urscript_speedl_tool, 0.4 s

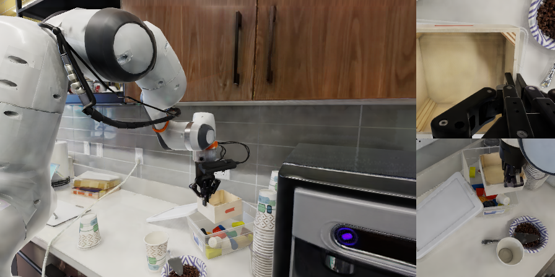R -3 330 765, 6 100 1, -85 5 -53, 5. Camera 548, 0 11 99, 100 -2 0

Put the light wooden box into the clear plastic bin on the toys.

speedl(in_tool([-0.034, -0.211, 0.026, 0.00, 0.00, 0.08]), a=5)
rq_move(255)
